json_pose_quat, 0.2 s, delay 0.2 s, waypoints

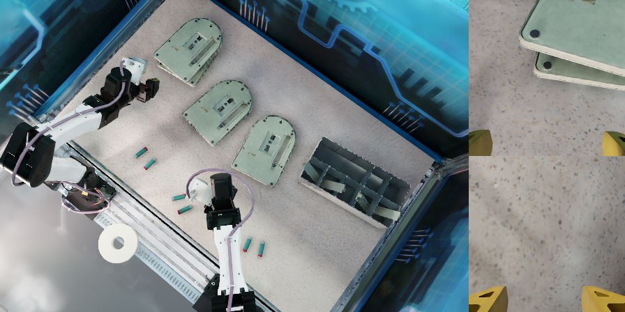R 229 -58 69, 24 38 -90, 92 20 33, 38. L 375 357 96, 76 17 -62, 25 -97 4, 60. Camera 138 -195 1281, 17 13 -98, 62 -79 0
{"right": {"position": [0.229, -0.058, 0.069], "rotation": [0.022, -0.591, -0.773, -0.227], "gripper": 0.038}, "left": {"position": [0.375, 0.357, 0.096], "rotation": [0.036, -0.892, -0.124, -0.433], "gripper": 0.060}}

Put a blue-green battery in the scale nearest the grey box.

{"right": {"position": [0.179, -0.013, 0.061], "rotation": [0.057, -0.460, -0.879, -0.114], "gripper": 0.029}, "left": {"position": [0.355, 0.401, 0.073], "rotation": [0.043, -0.952, -0.178, -0.244], "gripper": 0.033}}
